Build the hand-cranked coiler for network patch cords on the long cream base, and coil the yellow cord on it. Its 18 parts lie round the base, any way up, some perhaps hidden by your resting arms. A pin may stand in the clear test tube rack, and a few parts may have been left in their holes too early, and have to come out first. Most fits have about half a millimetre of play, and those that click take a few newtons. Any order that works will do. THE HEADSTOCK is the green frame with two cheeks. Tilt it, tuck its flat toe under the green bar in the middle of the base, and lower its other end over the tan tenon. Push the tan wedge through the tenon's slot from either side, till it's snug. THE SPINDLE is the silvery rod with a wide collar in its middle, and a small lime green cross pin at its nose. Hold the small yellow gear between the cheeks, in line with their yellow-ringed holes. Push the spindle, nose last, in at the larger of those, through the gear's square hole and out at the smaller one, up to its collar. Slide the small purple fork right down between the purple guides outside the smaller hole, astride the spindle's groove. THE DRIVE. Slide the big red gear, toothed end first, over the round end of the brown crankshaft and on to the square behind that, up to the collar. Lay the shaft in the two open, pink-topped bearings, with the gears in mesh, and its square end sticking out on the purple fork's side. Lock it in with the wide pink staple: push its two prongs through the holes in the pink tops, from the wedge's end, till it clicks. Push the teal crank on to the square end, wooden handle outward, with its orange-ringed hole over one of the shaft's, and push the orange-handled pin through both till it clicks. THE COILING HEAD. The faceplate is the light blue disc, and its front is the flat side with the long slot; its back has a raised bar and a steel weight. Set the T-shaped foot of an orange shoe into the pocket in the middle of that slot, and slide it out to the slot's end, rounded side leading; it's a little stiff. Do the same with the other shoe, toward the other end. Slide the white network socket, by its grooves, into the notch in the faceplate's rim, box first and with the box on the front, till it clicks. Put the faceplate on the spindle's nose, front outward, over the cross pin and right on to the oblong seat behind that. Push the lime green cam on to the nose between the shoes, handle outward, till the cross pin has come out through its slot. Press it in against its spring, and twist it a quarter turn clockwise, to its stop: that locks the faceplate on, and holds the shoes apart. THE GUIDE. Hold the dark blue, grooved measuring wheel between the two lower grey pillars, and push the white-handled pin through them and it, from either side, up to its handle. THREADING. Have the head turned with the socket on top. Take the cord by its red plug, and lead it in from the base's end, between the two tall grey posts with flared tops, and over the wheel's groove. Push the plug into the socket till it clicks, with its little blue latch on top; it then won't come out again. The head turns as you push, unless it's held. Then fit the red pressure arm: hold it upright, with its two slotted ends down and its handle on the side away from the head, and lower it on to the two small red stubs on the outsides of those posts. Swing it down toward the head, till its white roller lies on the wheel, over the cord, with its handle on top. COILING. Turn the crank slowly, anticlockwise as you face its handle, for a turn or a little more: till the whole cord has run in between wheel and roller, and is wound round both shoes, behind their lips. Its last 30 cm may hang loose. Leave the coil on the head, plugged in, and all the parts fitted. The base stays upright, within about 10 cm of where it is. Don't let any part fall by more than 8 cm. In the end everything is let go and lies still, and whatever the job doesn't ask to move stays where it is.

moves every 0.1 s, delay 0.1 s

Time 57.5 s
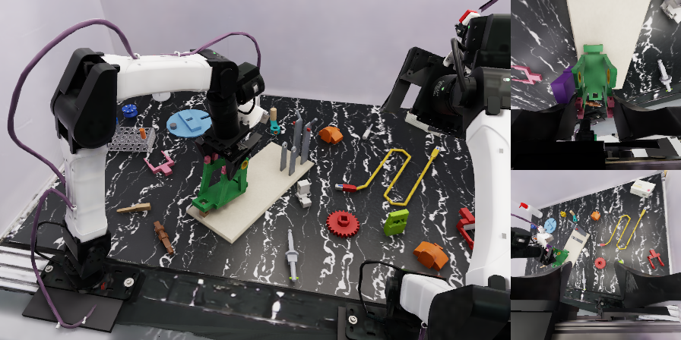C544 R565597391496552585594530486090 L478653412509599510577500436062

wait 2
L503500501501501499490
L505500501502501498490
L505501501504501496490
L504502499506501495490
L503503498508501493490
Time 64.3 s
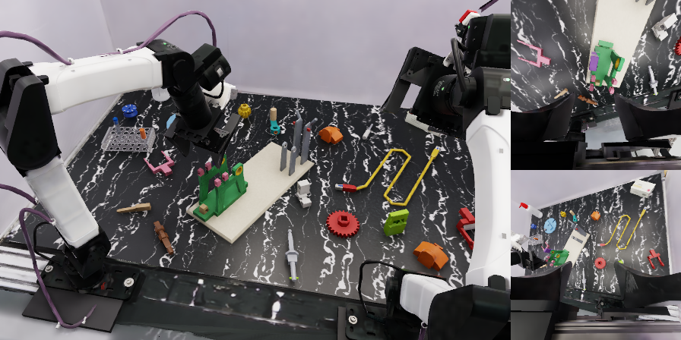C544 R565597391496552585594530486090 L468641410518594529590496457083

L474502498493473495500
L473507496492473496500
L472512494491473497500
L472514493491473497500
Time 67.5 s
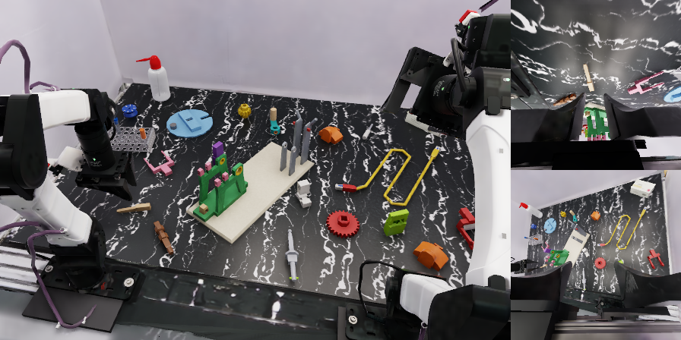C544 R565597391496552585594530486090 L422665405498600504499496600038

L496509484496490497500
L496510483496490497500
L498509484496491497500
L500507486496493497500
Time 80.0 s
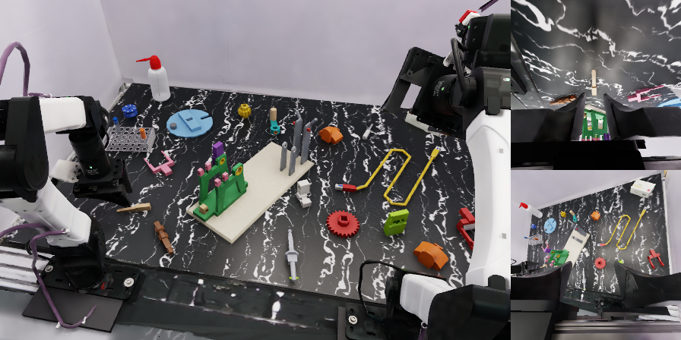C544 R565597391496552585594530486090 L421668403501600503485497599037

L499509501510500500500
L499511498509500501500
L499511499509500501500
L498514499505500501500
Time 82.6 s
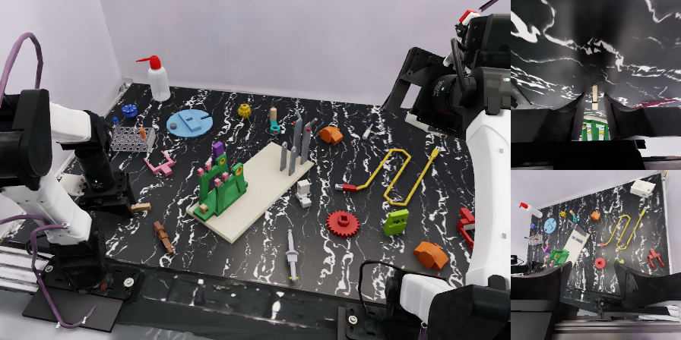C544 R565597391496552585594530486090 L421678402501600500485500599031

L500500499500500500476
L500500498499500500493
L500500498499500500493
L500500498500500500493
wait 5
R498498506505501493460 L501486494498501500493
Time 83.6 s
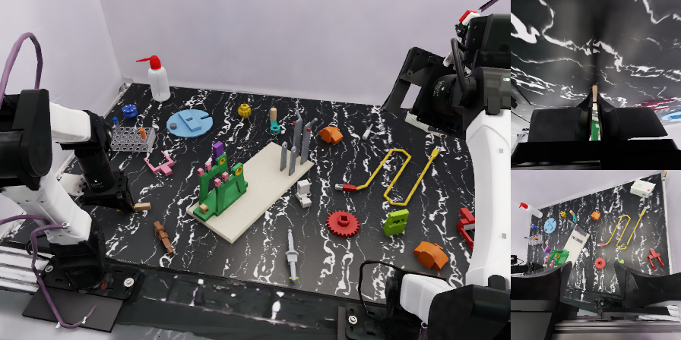C544 R565597391496552585594530486090 L421678402501600500485500599008

R496495512510501486460 L503472489496501500493
R497496512510502487464 L502472490496501500493
R495495512511502486491 L506470506502504500493
R495493512513502485494 L510474516506507500493
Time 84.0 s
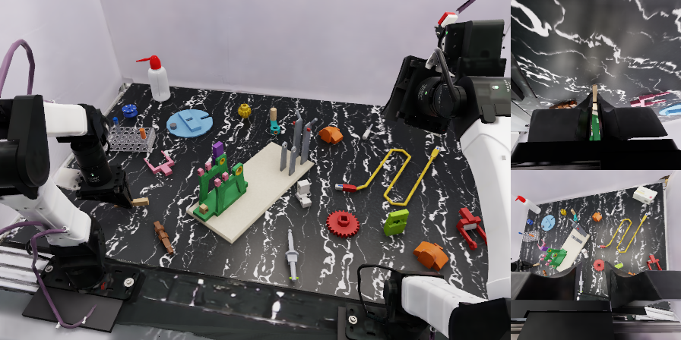C544 R561598393497549587597523491045 L420672401501600500485500599008

R491495513513500484500 L511476522508509500493
R486498513513497483500 L516475531513512500493
R486497514515498482500 L520476534515513500493
R487496513514498483500 L520480532515513500493
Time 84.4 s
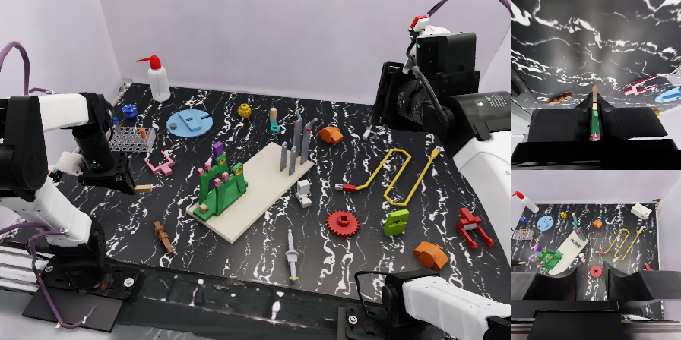C544 R555599395497541591599510499042 L423666407501600508493492599008

R486495512514498484500 L524477534516514499493
R487493513515498484500 L526475537518514499493
R488493511513498486500 L525476535516513499493
R485495510513497485500 L529474534517513498493
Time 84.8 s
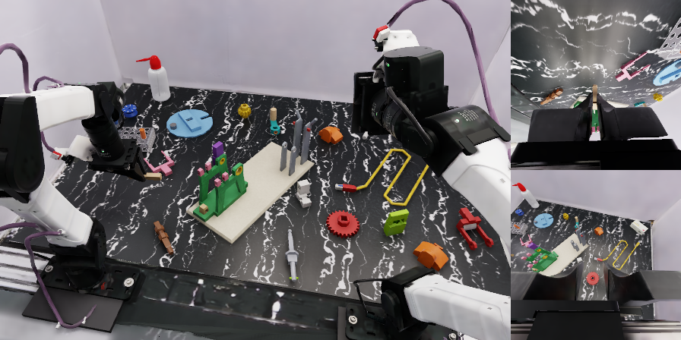C544 R546601398494531595599492509042 L430659415504598521508479597008

R484494510514497485500 L531472533517513498493
R484496510512497486500 L530474529516513498493
R484497510512497486500 L534471529517513497493
R484496511513497486500 L535470528518513497493
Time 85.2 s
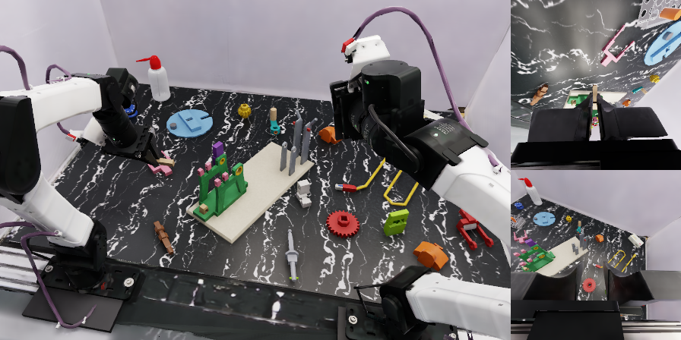C544 R540602400491523597597480514042 L437654420507595531518468593008

R484497509512497487500 L536470526517513496493
R481499509512496486500 L539468526518514496493
R481498510512496485500 L540466527519514495493
R482499509511496486500 L539467525518513495493
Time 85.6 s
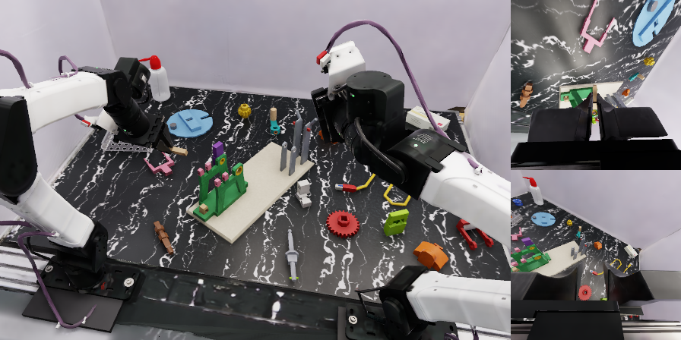C544 R534602402487515598592466518042 L446648425514590541529457586007

R481499509512495485500 L542466524519514495493
R480497508513495486500 L543465524520514494493
R481497507512495487500 L542467522519513494493
R479498507512495486500 L544465522519513493493
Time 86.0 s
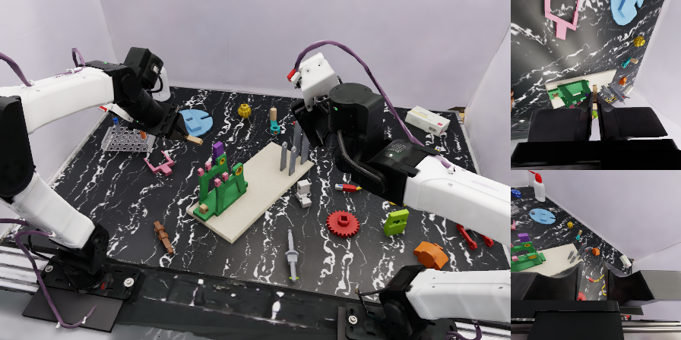C544 R526605405481509598584449521042 L457640429523583551539444573007

R479498507512494486500 L546463522520514493493
R481498506512495487500 L544464520519513493493
R480499506512494486500 L547463517520514492493
R478499506512493486500 L548461514520514492493
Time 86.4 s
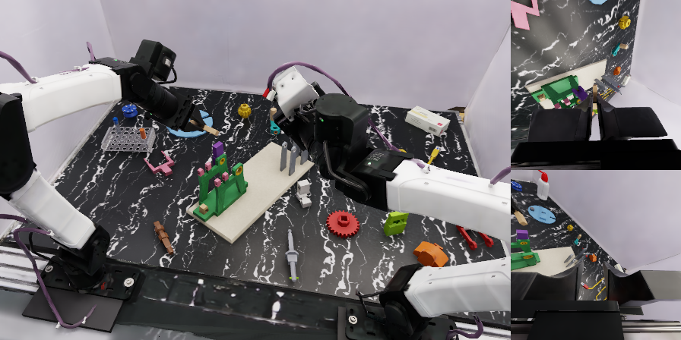C544 R521607407476503597574436520042 L467634431532575557545434561007

R478499505512493487500 L547462512519514491493
R476501504511492486500 L549458509519514490493
R475501504512491486500 L549457506520514489493
R476500503511491486500 L549456504519514489493
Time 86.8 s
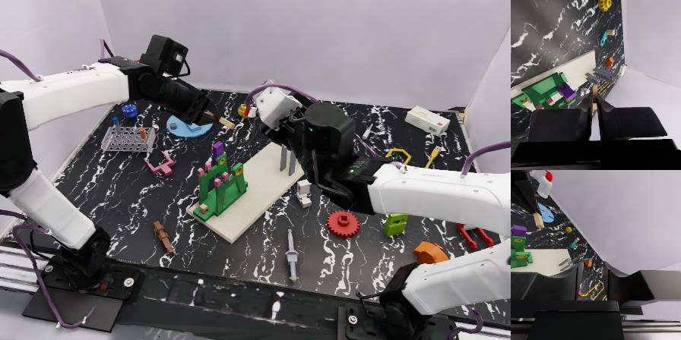C544 R515608409471499596563425519042 L477629432542567561549426547007

R477503503510492487500 L549456501519514489493
R480503502508493488500 L545457500517512489493
R482503501507494490500 L541459499516511490493
R485504501506495491500 L537462499514510490493
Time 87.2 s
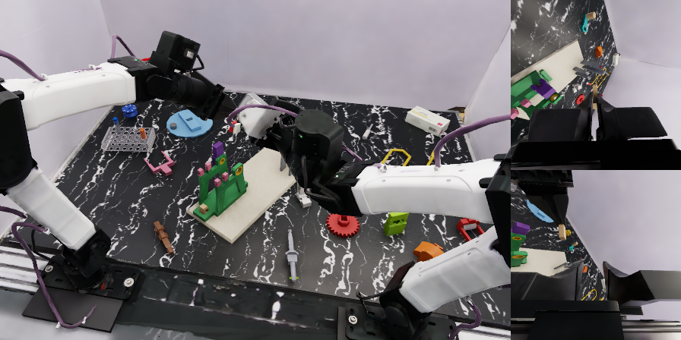C544 R509611411465497594551416517042 L488622430553558562550420533007

R488503499505495494500 L530466501513508491493
R492503498503496496500 L527470500511507491493
R495503497501497498500 L525472499510506492493
R496503497 L524473498509506492493
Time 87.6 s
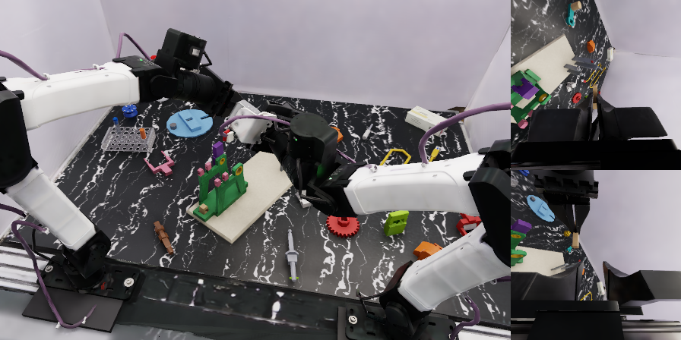C544 R507611412463496593546413515042 L492619428557553563549417526007

R497504497 L523474498509506493493
R497505497 L522474499508506493493
R497505497499499499500 L522474500508505493493
R497505497 L522474499508505492493
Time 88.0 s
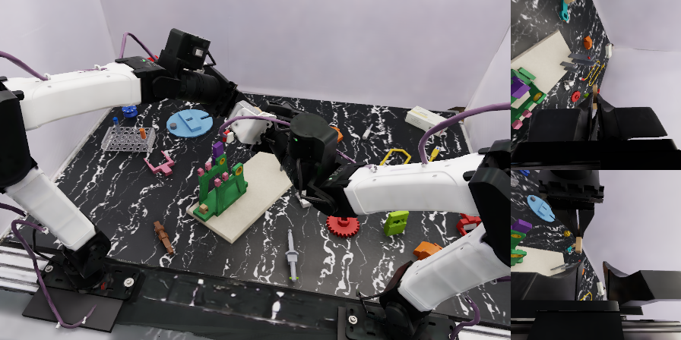C544 R508612411463497593546413515042 L495618427559552562549416523007

R497505498 L519476500508505493493
R497505498 L517477501507504493493
R497505498 L514478503507503493493
R498505498 L514478503507503493493
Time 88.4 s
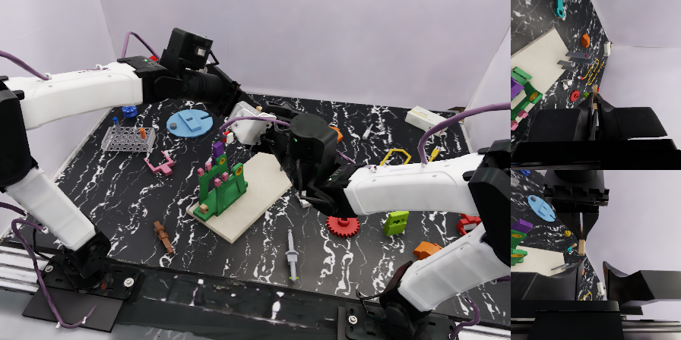C544 R507612411462497593546413516042 L496617426561551561549416521007

R498504498 L514478503507503493493
R499504498 L514479503506503493493
R500503499 L513481502506503494493
R500502500 L510485502504502495493
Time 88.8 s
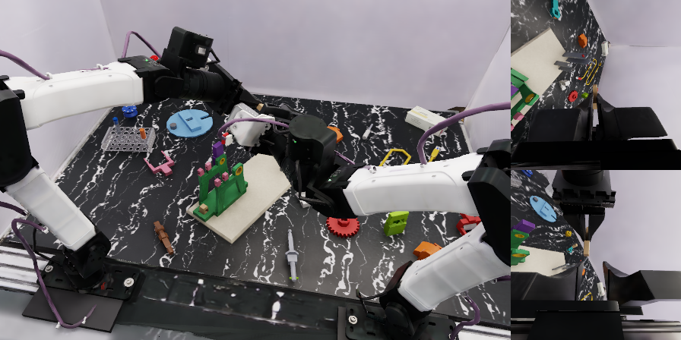C544 R507612411462497592545412516042 L498615427562548562547414519007

L506490501503501497493
L502495501
hold
hold
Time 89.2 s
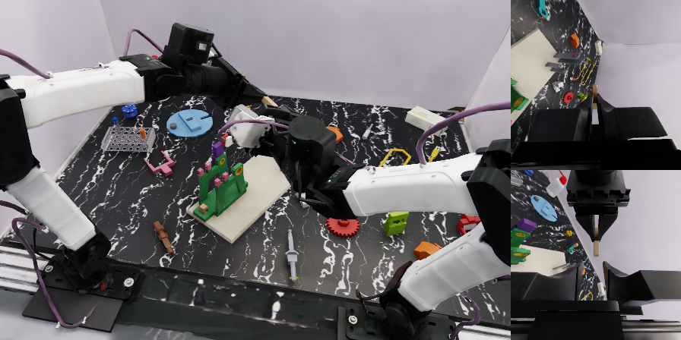C544 R507613411462498592545412517042 L500611427565543563544412515007

L499502500
L499502500
L499502500
L499502500
L499502500
L499502500
L499502500
L499502500
R500498507 L499502500
R500496514501501500500
R499495514
R498490516
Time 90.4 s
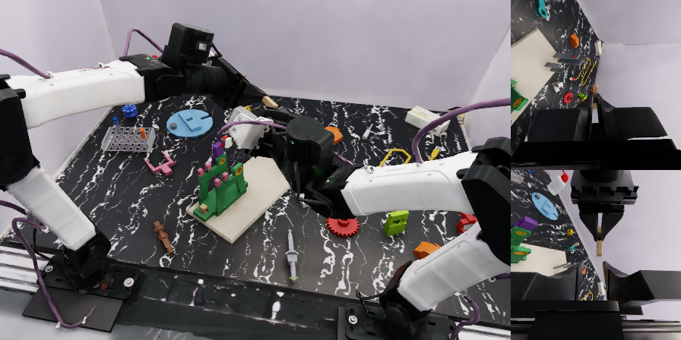C544 R507616413463501593543411518042 L500611427565543563544411515007

R496482515504500503500
R495480515504501503500
R495481512504501503500
R495482510504500503500
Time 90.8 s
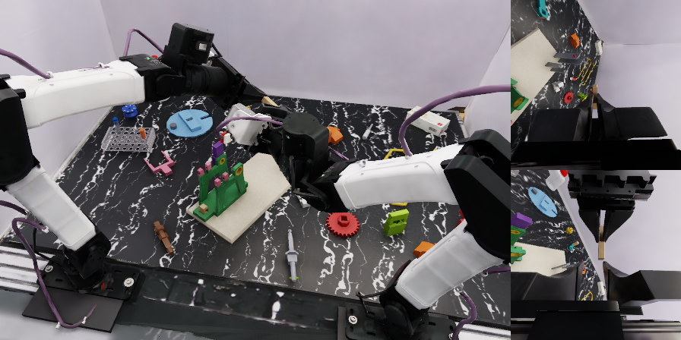C544 R506616416463501593543411518042 L500611427565543562544412515007

R496483510504501503500
R497482512504501503500
R496483512504501502500
R497482511504501502500
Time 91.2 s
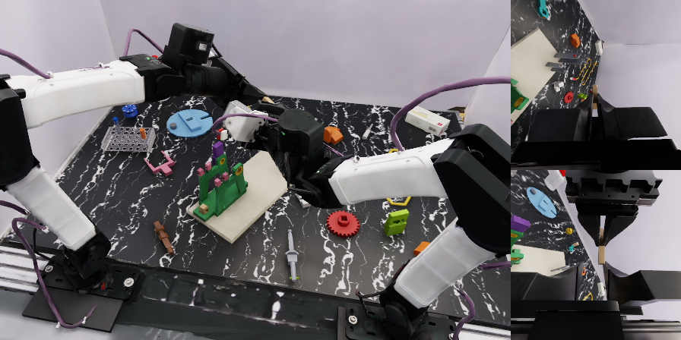C544 R505616419464501593543411518042 L500612427565543562545412515007

R497482508504501502500
R498482506504500503500
R499483505503500503500
R499484504503500503500
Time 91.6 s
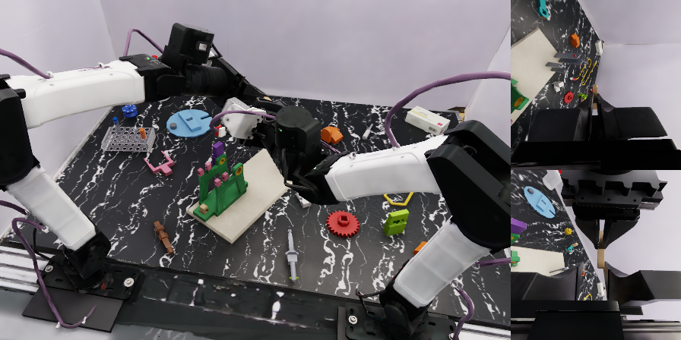C544 R505616420465501594543411517042 L500612427565543562545412515007

R499484504503500503500
R498484503503500503500
R499487503503500502500
R499492502
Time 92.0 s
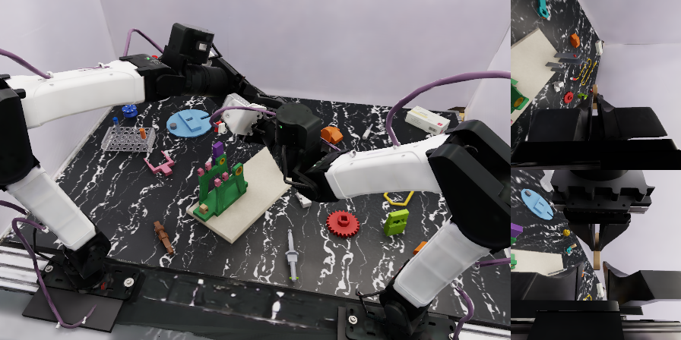C544 R504613420465499594544412516042 L500612427565543562545412515007

R500496501
hold
hold
hold
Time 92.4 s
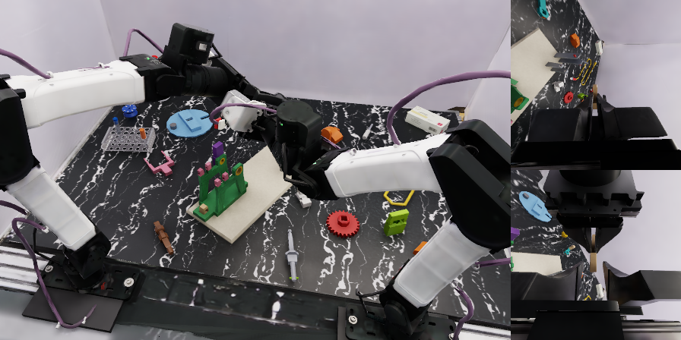C544 R504612421465498594545412515042 L500612427565543562545412515007

R500500500500500500460
R500500500500500500460
R500500500500500500472
R500500500500500500489
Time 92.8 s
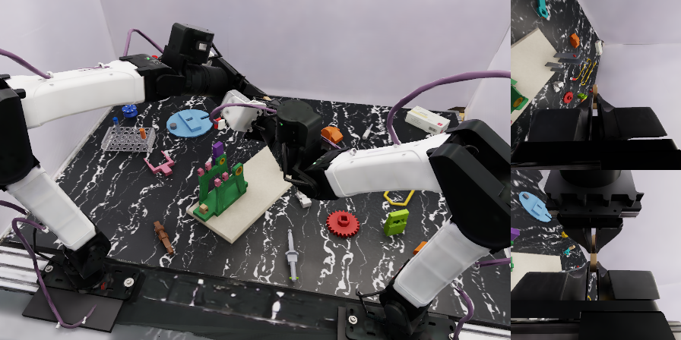C544 R504612421465498594545412515012 L500611427565543562544412515007

R500500500500500500489
R500500500500500500489
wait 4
L499501501500500500516
L498501502500500500516
L498501502500500500515
hold
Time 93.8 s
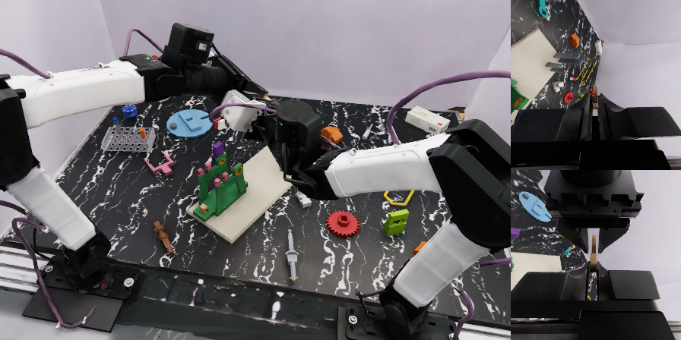C544 R504612421465498594545412515012 L500611427565543562545412515022

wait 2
R492510491496498505490 L493498495498500501500
R484519483492497509490 L488496489497499501500
R480525478489496512490 L484494487497499502500
R478533471487495512490 L483485486
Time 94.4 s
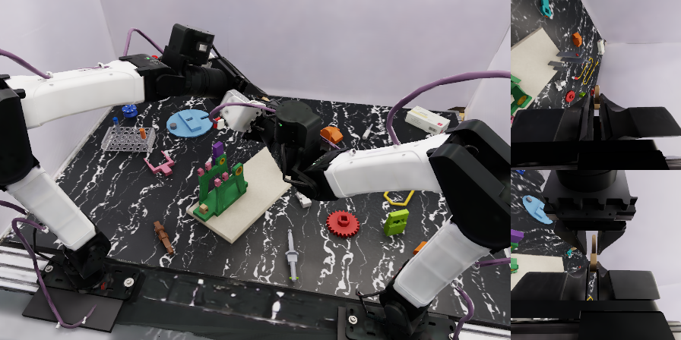C544 R501613418462498592549415518012 L499613425564546561547413517022

R480541469485495511490 L483480486500499498500
R482549466483496510490 L485478488
R488546472484496506490 L490475493503499496500
R487551468483495505490 L495470500506498493500
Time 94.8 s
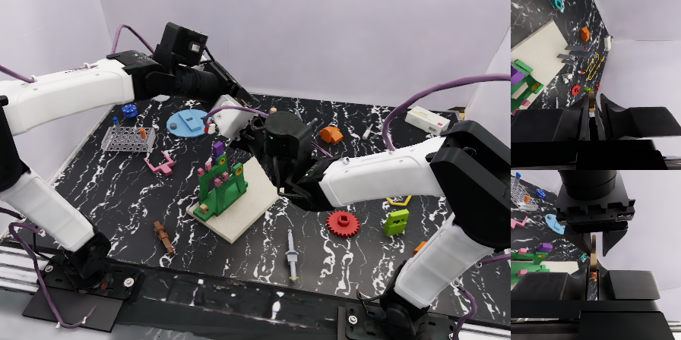C544 R495615412459498591561425526012 L494615419562554556552418521023

R485557464481494503490 L499465506509497490500
R482564456479492503490 L502462509510497489500
R484559461481491500490 L503458512512496487500
R486555467483490496490 L505453516514495485500
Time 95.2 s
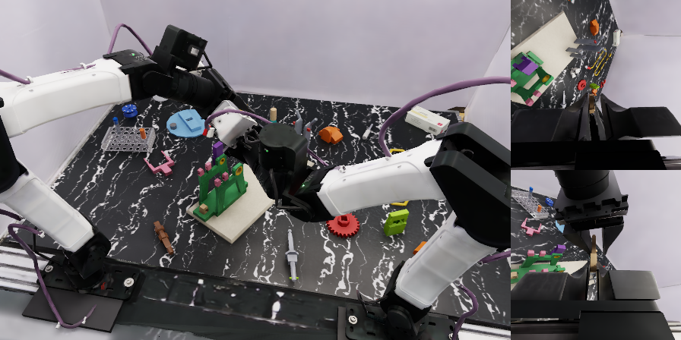C544 R493619407460499592570435530012 L492618416561561551558422524024

R484560462482489495490 L507449519515494484500
R480568452479486495490 L507447520516494483500
R480568454480486493490 L507447520516494483500
R482564460482486490490 L509446522516494482500
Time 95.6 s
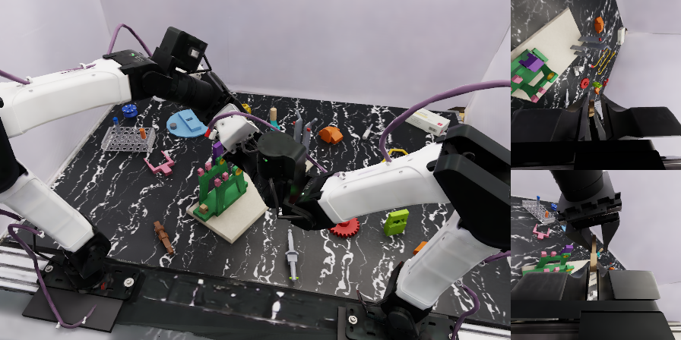C544 R492620402460499592576444532012 L491620415560563550559424525025

R484563467484486486490 L511445524517494481500
R485564470485485484490 L511445524517494481500
R481573459482483485490 L512446524517494482500
R481573459482483485490 L512447524517494482500
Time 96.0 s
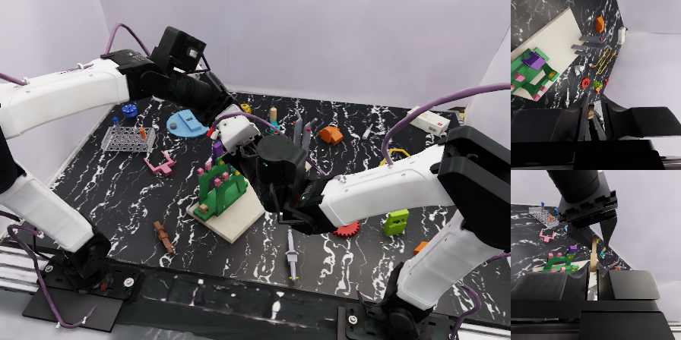C544 R491619401461498592579448532012 L491619415560562550559423525025

R482573460482483483490 L512447524517494482500
R483572464483482481490 L513446525517494481500
R483571465484482480490 L513445525517494481500
R483571466484482479490 L513446525517494481500
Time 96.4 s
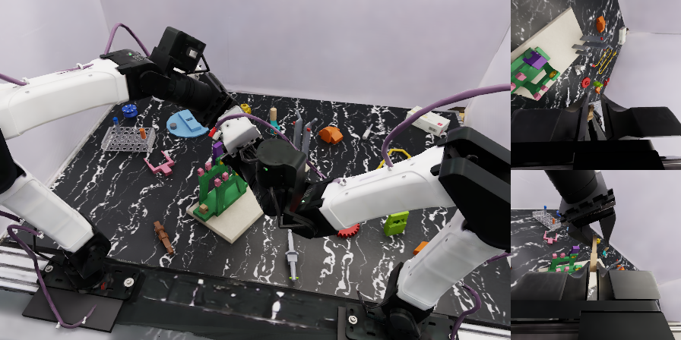C544 R491620400461498592582452533012 L490619414559563550560424525025

R483571466484482478490 L513446525517494481500
R483571466485482478490 L513445525517494481500
R483571466485482478490 L513445525517494481500
R483571466485482478490 L513446525517494481500
R483571466485482478490 L513446525517494481500
R483571466485482478490 L513446525517494481500
R483571467485482478490 L513446525517494481500
R483571467485482478490 L513446525517494481500
R500500500500500500490 L500500500500500500500
hold
R499503499
R498504498
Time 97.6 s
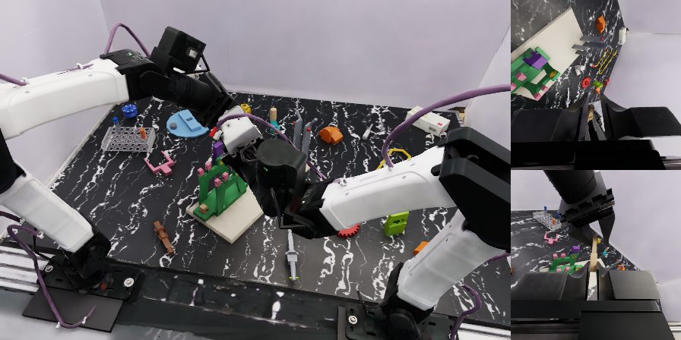C544 R491620400462497592582453533012 L490619414559563550560424525024

R498504498
R499505493 L493496494499500501500
R500505490 L487493488498500502500
R500506490 L486494487498500502500
R502507488498499497490 L485492485497501502500
R505508489498500497490 L486491485497501502500
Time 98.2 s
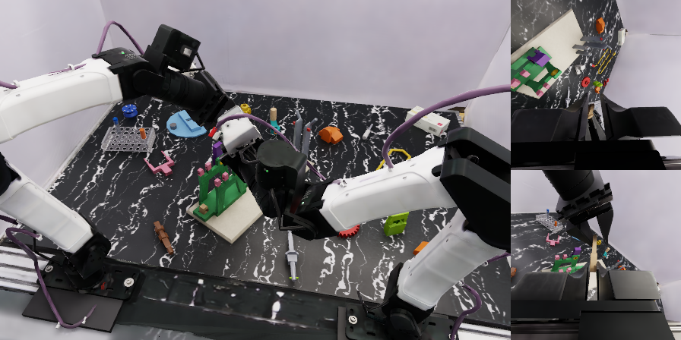C544 R490619398460496592582454534012 L487617413559562551559423525024

R506510489498500496490 L487492485497501502500
R507511490498501496490 L489495486497502502500
R507514492497501495490 L491497488497502502500
R508516494497501494490 L493498490497502502500
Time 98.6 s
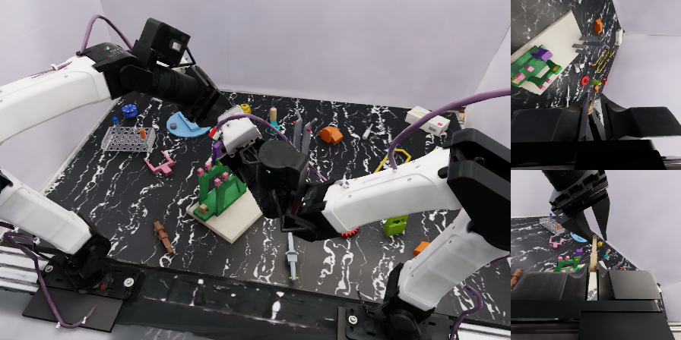C544 R489617397459494591583455534012 L485613411559561552558423525024

R508516495497501494490 L494498490497502502500
R507516495497501494490 L494497490498502502500
R507516495497501494490 L494495490498502501500
R506516495497500495490 L495495490498502501500
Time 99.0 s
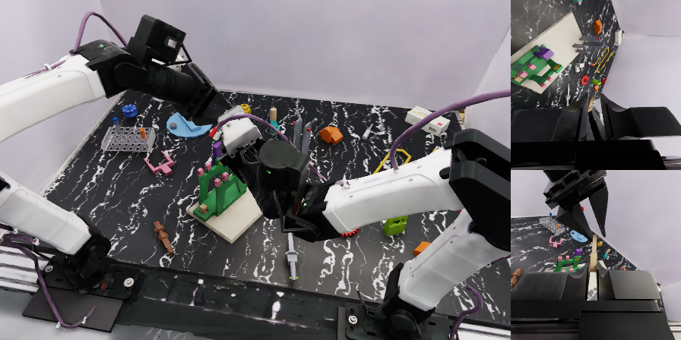C544 R490618396460495591583455534012 L483611410559561553558422525024

R504513496498500495490 L496497492498502501500
R501507498 L497501492497503502500
R500497499 L497508493496503503500
R499493501501500503490 L498511493495503503500
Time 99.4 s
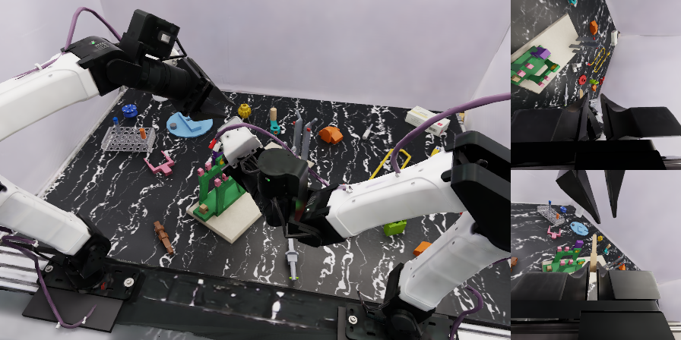C544 R492623395459501591579450536012 L483608410560558554556421523024

R499493501501500503490 L498511493495502504500
R499494501501500503490 L498511492495503504500
R500494501501500503490 L499510492495503504500
R499494501501500503490 L500508494496502503500
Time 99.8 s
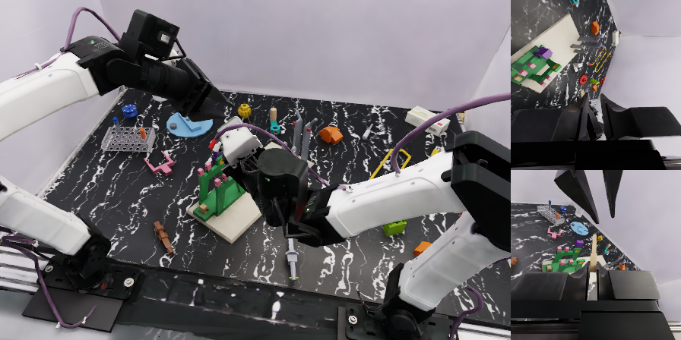C544 R492623395459501591579450536012 L482609409560560553557422525024

R499494501501500503490 L500506496498502502500
R499495501 L501505498
R499496501 L502503499
R500497500 L501503500
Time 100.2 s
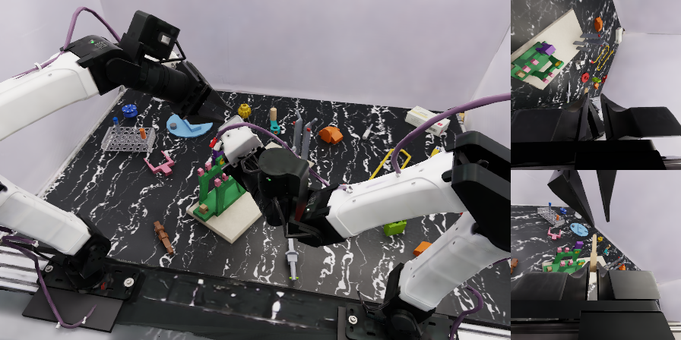C544 R491622395459499591580451535012 L482610408559562551558423526024

R500498500 L501502500
hold
hold
hold
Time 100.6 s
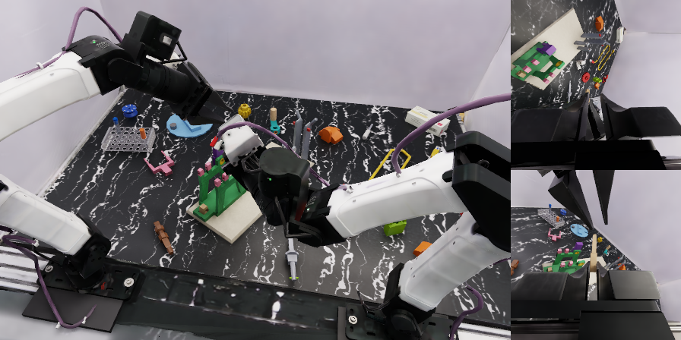C544 R491621395459499591580452535012 L482610408559563551559423525024

hold
R492499498494494499490 L489498494498501501500
R485498496488488498490 L478495489496503502500
R480499492484483500490 L467487487497503501500
R478504489481480503490 L458476488
R484515489484484500490 L468478489
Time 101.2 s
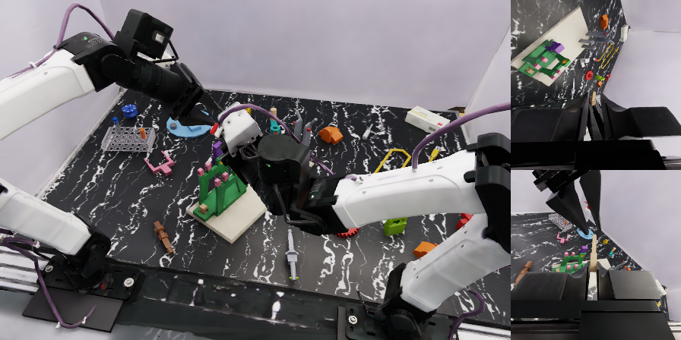C544 R488617394452503587579459545012 L476610407558565548561425527024

R485532486482483500490 L475480491501502499500
R484539484480482501490 L480485494501502500500
R487546482478482503490 L485489499500500500500
R490554479476483503490 L490490501502499499500
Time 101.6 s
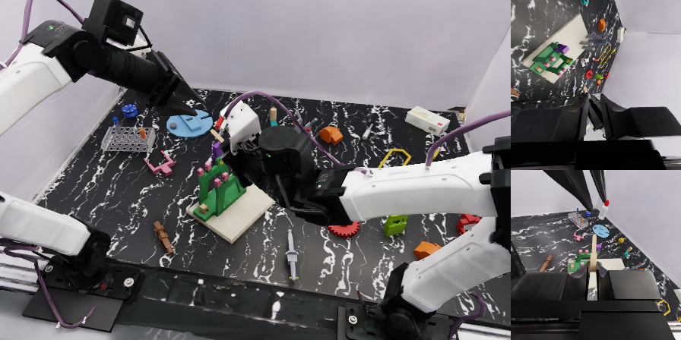C544 R484621392439513578573470562012 L468603406559564550560424526024

R494561474476484502490 L496494499
R496562472475485502490 L498496498
R495561476478487504490 L498496498
R494558481481488506490 L498496498
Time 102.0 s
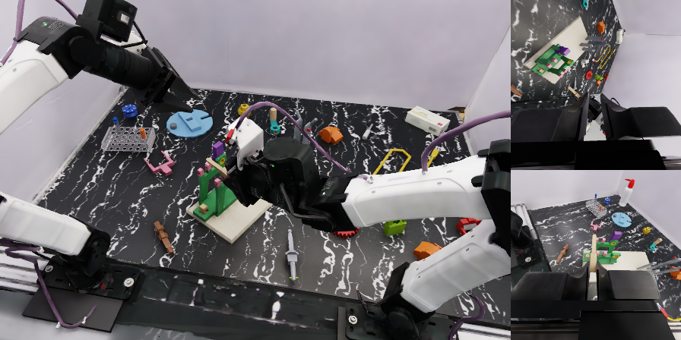C544 R483634386429525566565488575012 L467602406559563550560424525024

R494558488487492505490 L498496499
R494557493492494504490 L498496499
R495545496497496504490 L498497499
R496537499499497503490 L498498499
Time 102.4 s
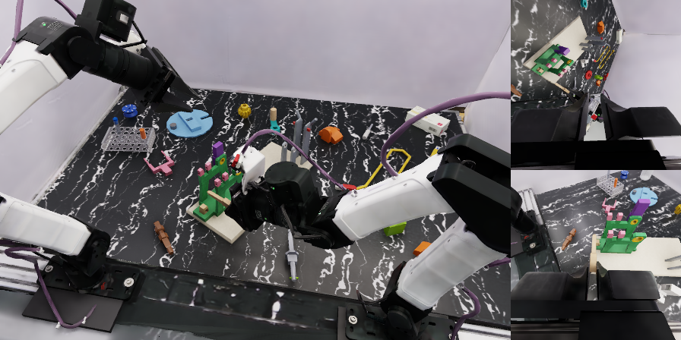C544 R483653382425533557560500580012 L467602406559563550559424525024

R498528502500498503490
R499524503500499502490
R501523502500499500490
R502521502499499499490
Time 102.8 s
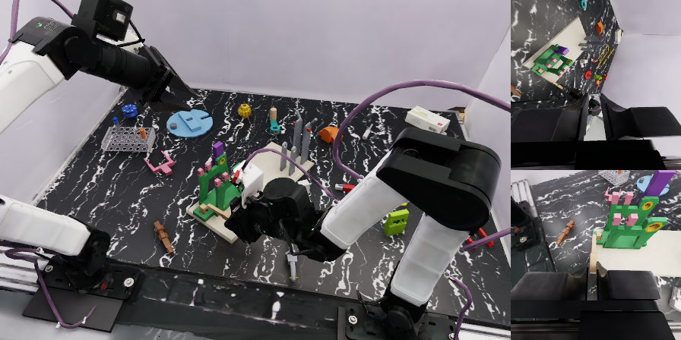C544 R482663383424533556560502580012 L467601406560562551559423525024

R502519503499499498490
R502519503498499497490
R502519502498499496490
R501517502498499496490
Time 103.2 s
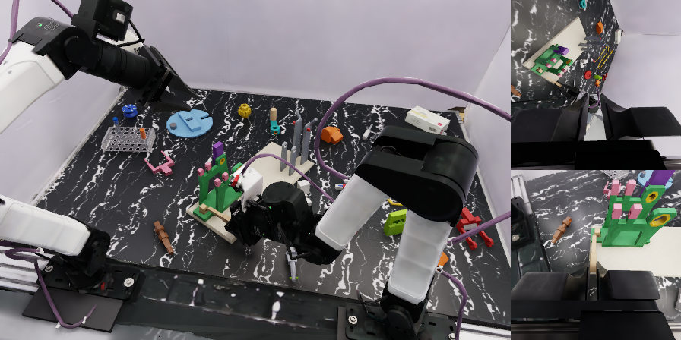C544 R482666384425534556560502580012 L467601406560562551559423525024

R500515503499499497490
R499514505499499497490
R498511505
R497507504
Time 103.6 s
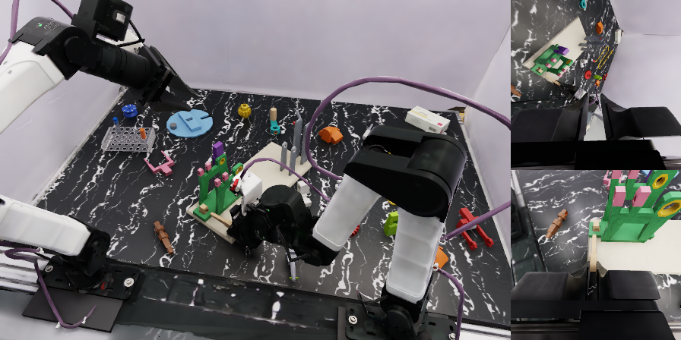C544 R483670384426538556561502579012 L467601406560562551559423525024

R497504503
R497503502
R497503502
R498504502
